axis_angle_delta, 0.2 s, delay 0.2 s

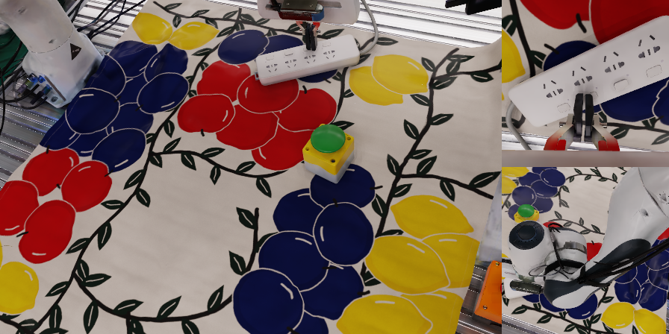R 507 231 43, 1 -1 -100, -99 -17 -1, 0. Camera 866 -444 775, -39 40 -83, 87 45 -19

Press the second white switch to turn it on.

position: -0.9 -0.4 -1.5; rotation: 0.05 0.33 0.94 1.6
